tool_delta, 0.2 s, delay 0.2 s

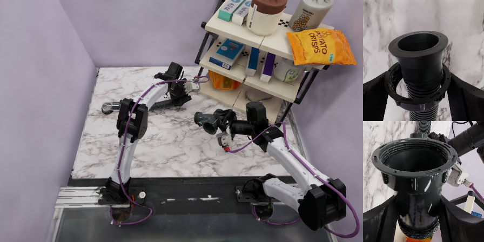R 150 747 435, -83 44 34, -30 -87 40, 48. L -11 876 643, 47 84 27, 22 19 -96, 67. Camera 940, 0 87 50, 100 0 0

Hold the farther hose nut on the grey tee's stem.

R500500500500500500456 L491524527484486521459
